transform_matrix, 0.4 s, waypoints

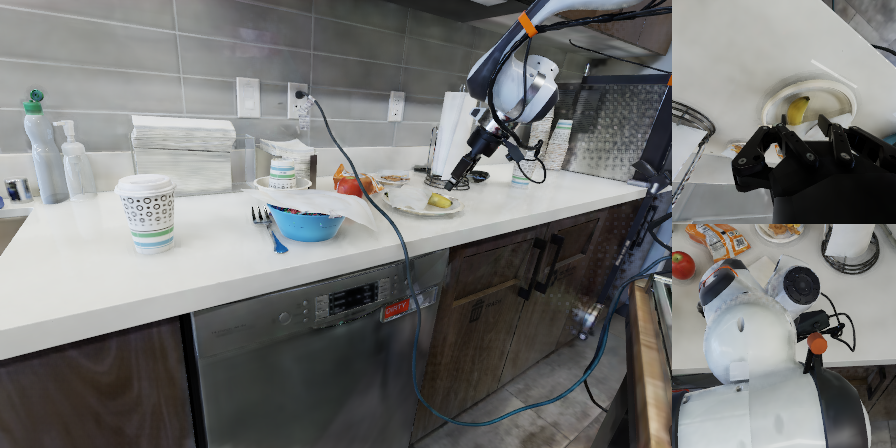R 547 -176 70, 42 6 -90, -12 99 1, 59. Camera 236 720 273, 58 -73 -36, -76 -64 7
matrix: -0.898 -0.120 0.423 0.547 -0.104 0.993 0.060 -0.176 -0.427 0.010 -0.904 0.070; gripper: 0.059

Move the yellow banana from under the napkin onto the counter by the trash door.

matrix: -0.875 -0.260 0.409 0.597 -0.235 0.966 0.111 -0.172 -0.424 0.001 -0.906 0.025
